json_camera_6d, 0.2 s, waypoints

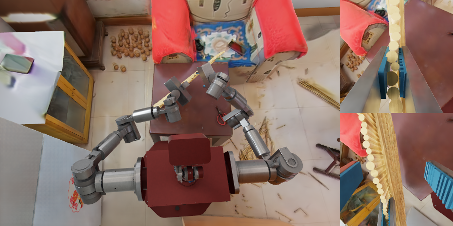R 171 -182 1084, -13 -14 98, 47 86 19, 73. L 73 -153 1121, 25 -35 90, 64 76 11, 9. Camera 1416, -1 -33 -95
{"right": {"position": [0.171, -0.182, 1.084], "rotation": [0.873, -0.485, 0.048, 0.470, 0.863, 0.186], "gripper": 0.073}, "left": {"position": [0.073, -0.153, 1.121], "rotation": [0.725, -0.551, -0.413, 0.641, 0.759, 0.112], "gripper": 0.009}}

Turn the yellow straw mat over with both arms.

{"right": {"position": [0.170, -0.185, 1.086], "rotation": [0.869, -0.493, 0.049, 0.477, 0.859, 0.187], "gripper": 0.074}, "left": {"position": [0.074, -0.153, 1.124], "rotation": [0.747, -0.514, -0.421, 0.612, 0.779, 0.134], "gripper": 0.000}}
